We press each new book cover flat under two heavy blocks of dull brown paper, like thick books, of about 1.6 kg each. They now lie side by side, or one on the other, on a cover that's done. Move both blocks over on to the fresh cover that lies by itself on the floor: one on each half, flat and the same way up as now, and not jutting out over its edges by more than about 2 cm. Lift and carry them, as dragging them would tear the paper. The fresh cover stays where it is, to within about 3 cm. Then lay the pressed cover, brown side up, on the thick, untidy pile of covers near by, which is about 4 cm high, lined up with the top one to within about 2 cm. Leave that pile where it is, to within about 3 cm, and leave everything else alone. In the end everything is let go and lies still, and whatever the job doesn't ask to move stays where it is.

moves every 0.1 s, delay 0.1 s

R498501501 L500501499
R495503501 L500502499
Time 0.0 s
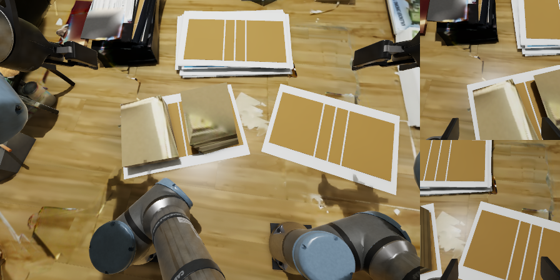C570 R585587321502588547600499496088 L430588325501588547600500498087

R483509505498502500500 L499509496499502501500
R471516508496503500500 L499516493498503501500
R451528514493505500500 L498527488497506503500
R434538519490506500500 L497536483496508503500
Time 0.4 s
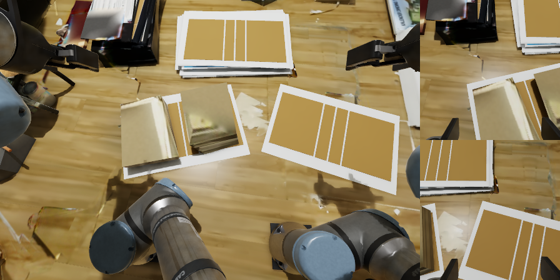C570 R581589322503589546600499495088 L430590324501589546600501497087

R418546524488508500500 L497544480495509504500
R408551527487509500500 L496549477495510505500
R401555528486509500500 L496552476494511505500
R398556528486510500500 L496554475494511505500
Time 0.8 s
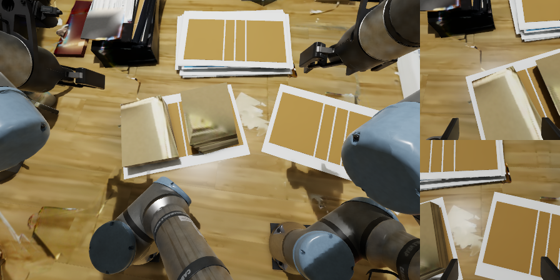C570 R563599328505593537599499489088 L430599320501590543599504490087

R396556529486510500500 L496555475494511505500
R395557529486510500500 L496555474494511505500
R394557529486510501500 L496556474494512506500
R394557529486510501500 L496556474494512506500
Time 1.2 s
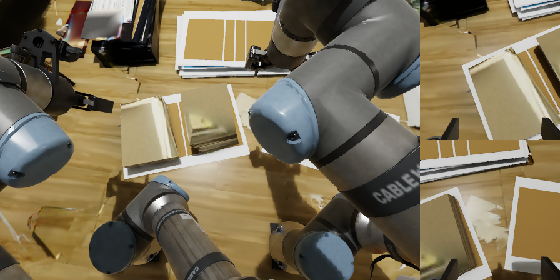C570 R539613335508597525598497481088 L429613314501592538598507480087

R394557529486510501500 L496556474494512506500
R394558529486510500500 L495555474494512505500
R394558530485510500500 L495555474494512505500
R395558530485510500500 L495555474494511505500
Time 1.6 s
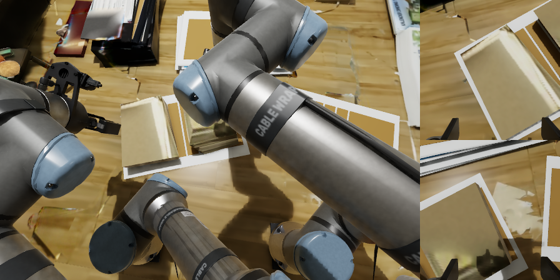C570 R513626342509599512596495474088 L428626307500594533595510470087

R395558530485510501500 L496555474494511505500
R395558529485510501500 L496556474494511506500
R395559529486510501500 L496556474494512506500
R395559529486510500500 L496556475494512506500
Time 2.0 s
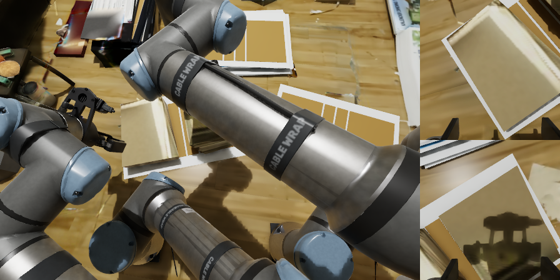C570 R488640349509600499594492466088 L427639301499596529591512460087

R397558529486510500500 L496554475494511505500
R400556528486510500500 L496553476494511505500
R412549524488508500500 L496546479494510504500
R424543521489507500500 L496540481495508504500
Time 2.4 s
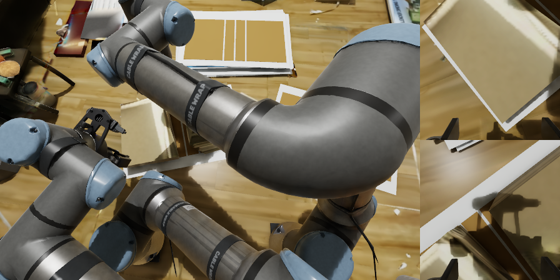C570 R463653356508599487591487460088 L426652295498597524586514451087

R445532515492505500500 L497529486496506503500
R462522510494504500500 L498520490498504502500
R477514506497502500500 L499512494499503501500
R487508503 L499507497
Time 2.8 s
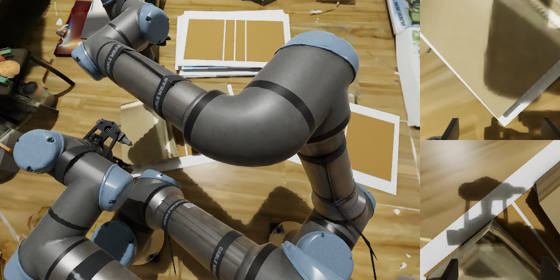C570 R448662360507598479589484457088 L426660292496598521583515446087

R493504501 L499504498
R496502500 L500502499
R498501500
hold
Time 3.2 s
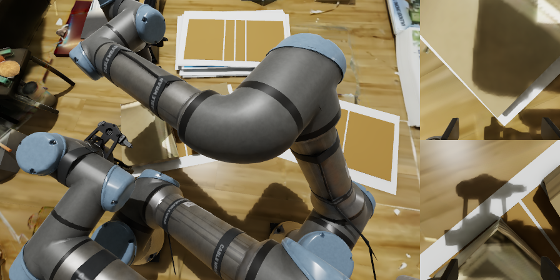C570 R446663360507597478588484456088 L425661291496598521582515445087

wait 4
R501506499499500498500 L499506501
R502511498498500495500 L499511503
R504523496496501492500 L497523505
R506532495496501489500 L497533507500501500500
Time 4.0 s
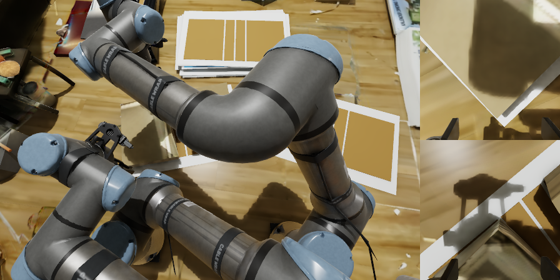C570 R446664360509597478588482456088 L425663291496598521582515445087

R508540493496501490500 L497541508
R509545492497500492500 L497546509
R510544492498500495500 L497545508
R510543492499500497500 L498543508
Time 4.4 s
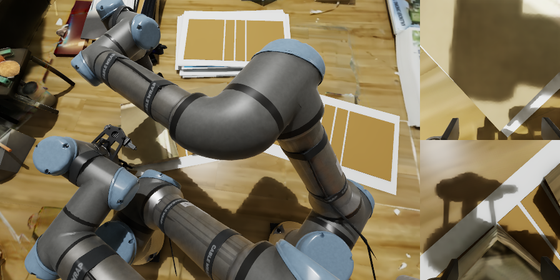C570 R447673359516595474586474456088 L424672293497598521582515444087

R509536494 L498535506
R507529495 L499529505
R505521496 L499520503
R503514497 L500513502
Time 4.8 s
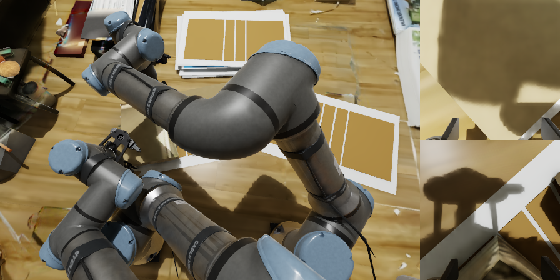C570 R449682357518595474586472457088 L424681295497598521582515444087

R502507499500500499460 L500506501499500500460
R501502500500500499460 L500501500499500500460
R500499500500500499460 L500498500499500501460
R500496501 L500495500
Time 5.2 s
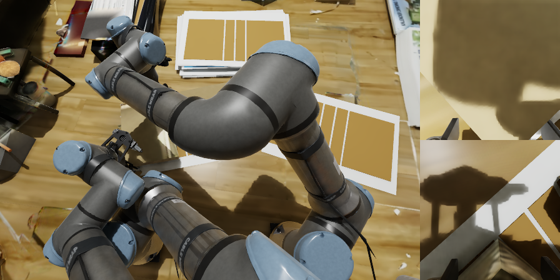C570 R450684357518595474586472457082 L424683295497598520582514444080

R500494501500500500460 L500493500500500501460
R500493499500500500460 L500491501501500500460
R499490499500500501460 L499488502501500500460
R499487499500500501460 L499486502501500500460
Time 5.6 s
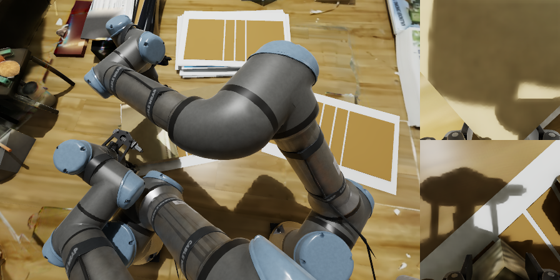C570 R450683357519595474585471456060 L424682294496598519582514444060

R499480499500500501460 L499481503
R498475499 L499476503
R498468499 L499469503
R498462499 L499463503
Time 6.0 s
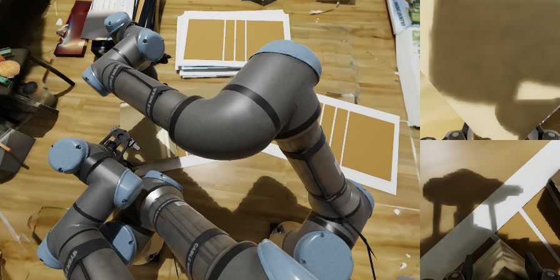C570 R450680357519595474585471456060 L424678294497598519582514444060

R498457499 L499458503
R499454498 L500455502
R499456498 L500457502
R499459498 L500461502
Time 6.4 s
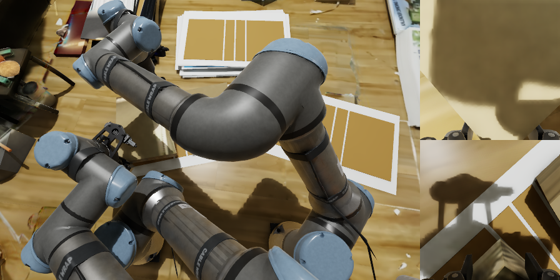C570 R450671357518595474585471456060 L424670294497598519582514444060

R499467498 L500469502
R499475498 L500476502
R499482498 L500484502
R498488498 L500490502
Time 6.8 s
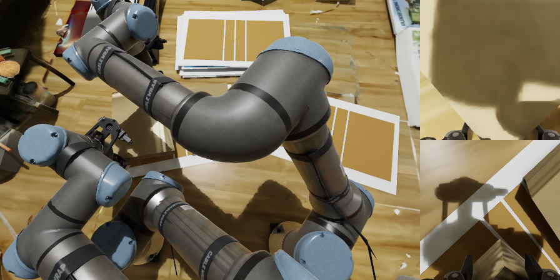C570 R450664357518595474585471456060 L424662294497598519582514444060

R498492498 L500493502
R498494499 L499495503
R498495499 L499496503
R498496499 L499497503
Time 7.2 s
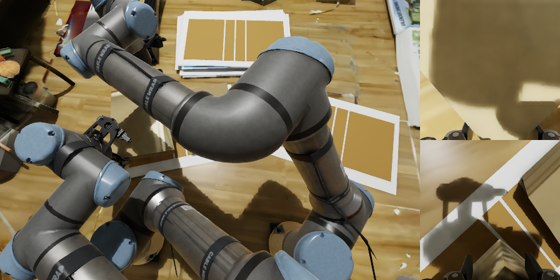C570 R450662357518595474585471456060 L424661294497598519582514444060

R499496498 L500497502
R499497498 L500498502
R499497498 L500498502
R499497498 L500498502
R499497498 L500498502
R499497498 L500498502
R499497498 L500498502
R499497498 L500498502
R499497498 L500498502
R500497498 L501498502
R502497498 L502498502
R512497497499501500490 L511498502501501500490
R521497496 L519498502501502500490
R540497495499503500490 L535498502501503500490
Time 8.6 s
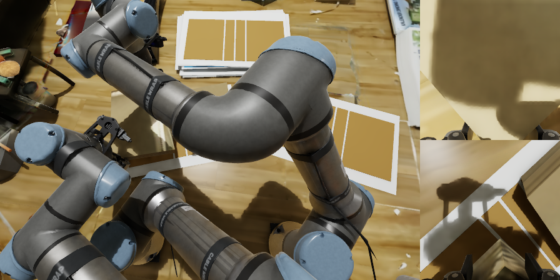C570 R451662357518595474585472456060 L425660294497598520582514444060

R556497493500504500490 L549498501501504501490
R577497491500505501490 L567498501501506501490
R593497489500506501490 L581498500501507501490
R606498488500507501490 L592498500501508500490
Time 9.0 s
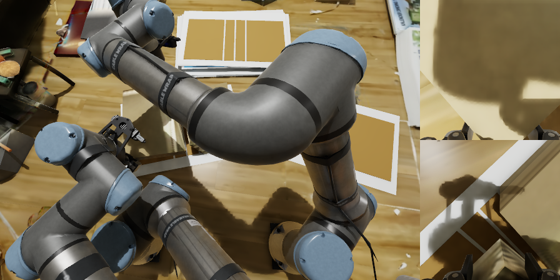C570 R464662356518595473584471454060 L436660295497598520580514441060

R615498486500508501490 L599498500501508500490
R620498485500508500490 L604499500501508500490
R622498485500508500490 L607498500501508500490
R623498485500508500490 L608497500502508500490
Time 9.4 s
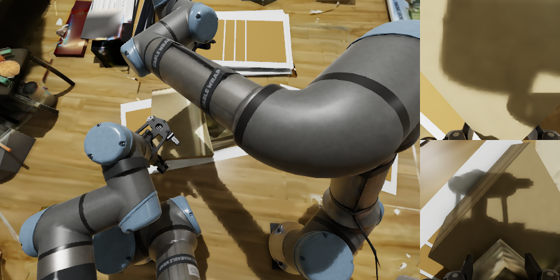C570 R491662354516595472581472448059 L459661294498598519576514436059

R624498485500509500490 L609497500502509500490
R624499485500509501490 L610497501502509500490
R625499485500509501490 L611497501502509500490
R625499485500509501490 L612498501502509500490
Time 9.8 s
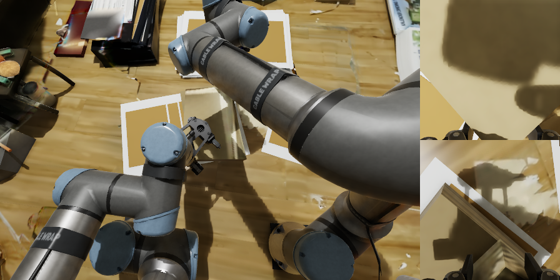C570 R520661352514595471577472443059 L484661294499598519571514431059

R625499485500508500490 L612498501502508500490
R625499484500508500490 L613498501501508500490
R624499484500508500490 L613499501501508499490
R624499484500508500490 L613499501501508499490
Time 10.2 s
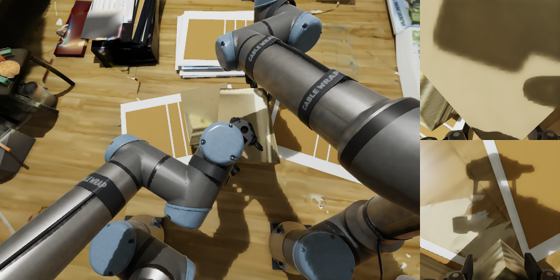C570 R551661349511595471573472437059 L510660294500598520566515426059

R624499484500509500490 L613499501501508499490
R624499483499509500490 L614499501501509499490
R624499483499509500490 L614498501501509499490
R624500483500509500490 L614500502501509499490
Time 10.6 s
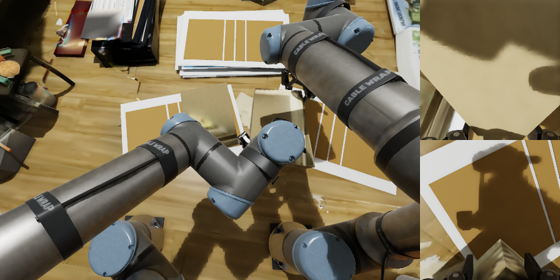C570 R581661346509595470568472432059 L537661295502598519560514422058

R623502483500508501490 L614501502501509499490
R623506483500508501490 L614505502501508499490
R622509483499508501490 L614508502501508499490
R623514482499508501490 L614512502502508499490
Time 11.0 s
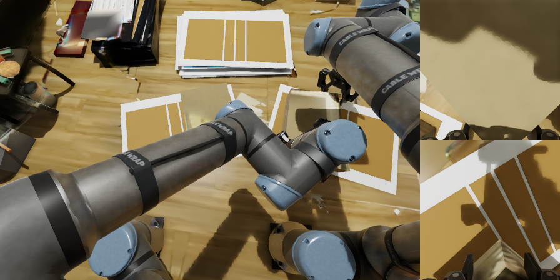C570 R611662343507595470563472428059 L563662295503598519554514417058

R622517482499509500490 L614515502502508499490
R619521482499509500490 L612519502501508499490
R616524482499508500490 L609521503501508499490
R604526484500507500490 L599524503501507499490
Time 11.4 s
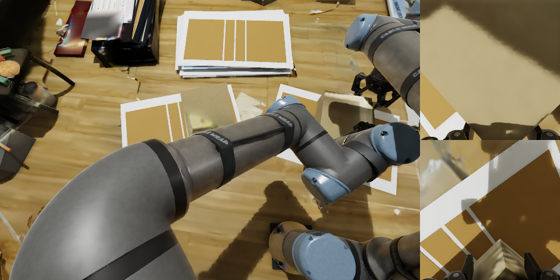C570 R640666340505595469558472423058 L589665295504598519549515414058

R593527485500506501490 L589525503501507499490
R573528488500505501490 L571525503501505499490
R557528490499504501490 L556525503501504499490
R537527492499503501490 L539524503501503499490
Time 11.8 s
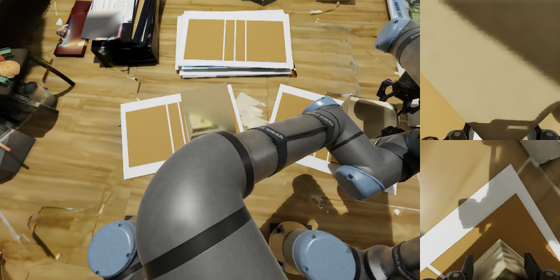C570 R664672338504595469554472420058 L610672295505598519544515411057

R523526494 L526522503
R512523495 L516519503
R506520496 L511517503
R502516497 L507512503
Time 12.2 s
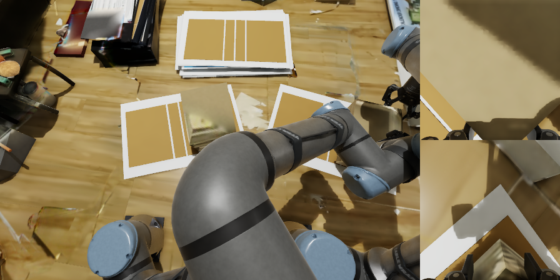C570 R671678337503595469552472419058 L617678296505598519542515410057

R500513497 L506509502
R499509497 L505505502
R498506496 L504502502
R498504496499500500514 L504500502501500499514
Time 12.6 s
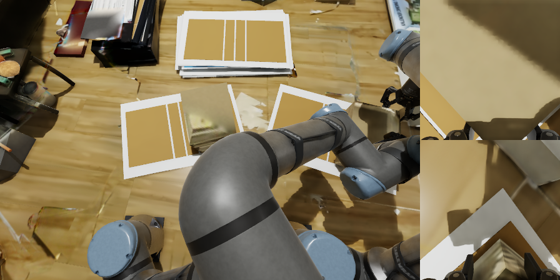C570 R672681337503595469552472419058 L617681296505598519542515410057

R498502496499500500508 L504498502501500499509
R498502497499500501530 L504498502501500499531
R498501497499500501530 L504497503501500498531
R498494499499500501530 L500490503501500498528
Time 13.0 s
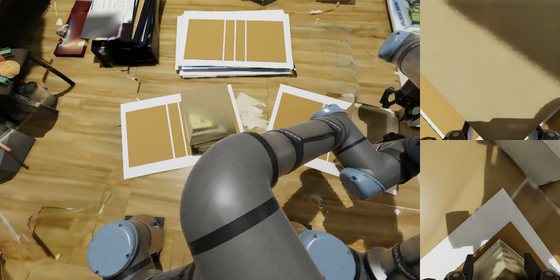C570 R672681337503595469552472419063 L618682296506598519542515410063

R498487503500500500520 L495484502501500499521
R498472508500500500511 L485470501500500500507
R496459512 L477458501
R495448515 L470448501500500500490
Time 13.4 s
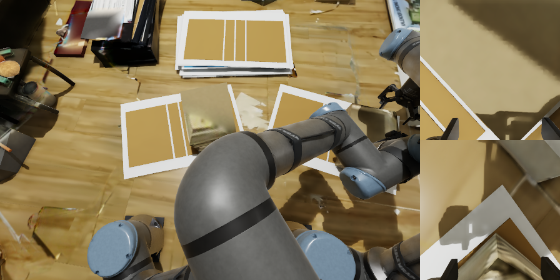C570 R671679337502595468552471420088 L617678296507598519542515410088

R494442516 L467442501500500500490
R486447516501499500500 L463447501499499499490
R479453516 L461454502499498498490
R460467516503497500500 L451469505496496496500
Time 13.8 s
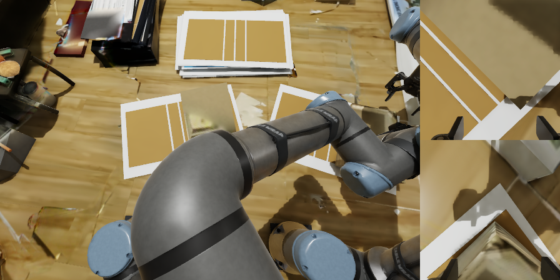C570 R669667341502595468552472420088 L609665297507598519542515411078

R442479516505496500500 L443480507494495494500
R420488517507494500500 L429489510492493491500
R403494518508493500500 L419494512490491489500
R391497519508492500500 L410497513489490488500
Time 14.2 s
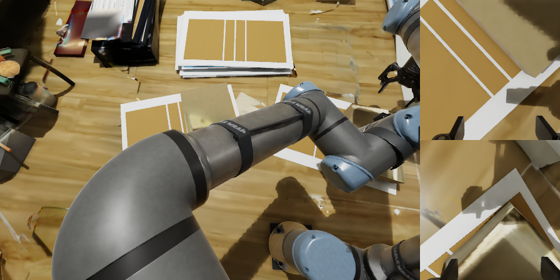C570 R656661345503596471555474421088 L595659298510598515546509412078

R384498520509491500500 L405499513488489488500
R380499520509491500500 L402499513488489487500
R379499520509490500500 L401499513488489487500
R378499520509490500500 L401499514488489487500
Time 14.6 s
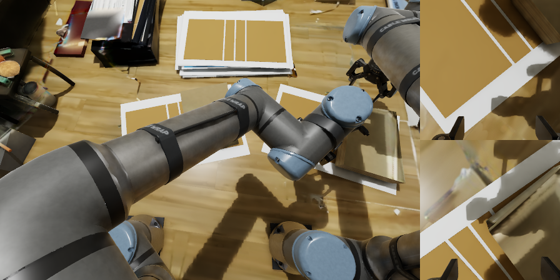C570 R629660350505597478561480423088 L573659301519598507554495416078

R377500520509490500500 L401499514488489487500
R377500520509491500500 L401500514488488487500
R377500520509491500500 L400501513488488487500
R377500521509491500500 L400503513487488487500
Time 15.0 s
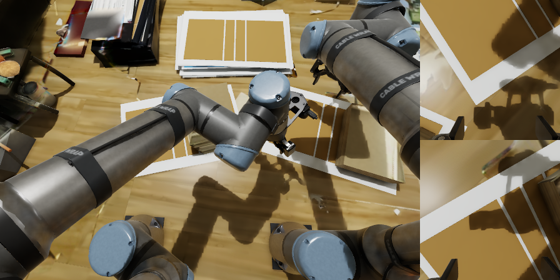C570 R600660355506599486567485427088 L548658305529596499560481423078

R377499521509491500500 L400504513487489487500
R377499521509490500500 L401506513487489486500
R376499520509490500500 L401507513488489486500
R377499520509490500500 L401508514488488486500
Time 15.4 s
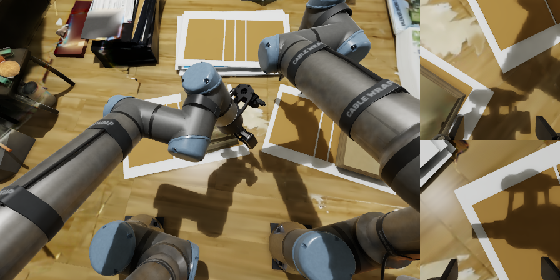C570 R570660360507600494572490432088 L524659308540591492565466432078

R377500520509490500500 L401508514488488487500
R379500521509491501500 L404507514488488487500
R382500521509491501500 L406506513488489487500
R396500518508492501500 L417504511490490489500
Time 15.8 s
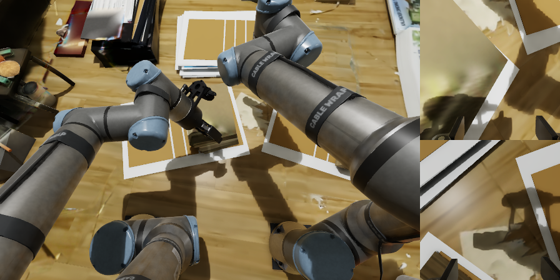C570 R540660365507600501578495437088 L500662312550585487566452442078

R410500516507493500500 L428503509491492490500
R434500511505495500500 L448501508494494493500
R454499508503497500500 L463500505496496495500
R473499505 L478500503497498497500
